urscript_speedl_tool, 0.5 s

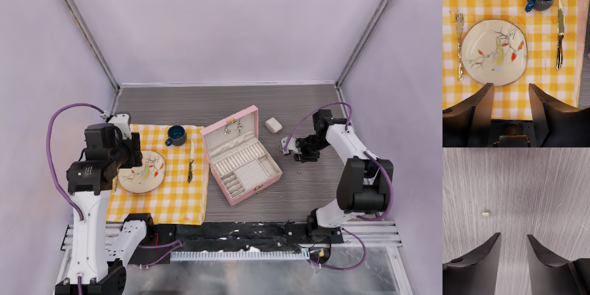R 308 866 450, -36 93 8, -12 -13 99, 30. L -291 674 364, -2 69 72, 100 0 2, 40. Camera 947, -1 87 50, 100 1 0

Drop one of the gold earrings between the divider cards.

speedl(in_tool([0.000, -0.001, 0.001, 0.00, -0.01, 0.00]), a=5) # right
rq_move(167) # right
speedl(in_tool([-0.001, 0.001, -0.001, 0.00, 0.00, 0.00]), a=5) # left
rq_move(137) # left
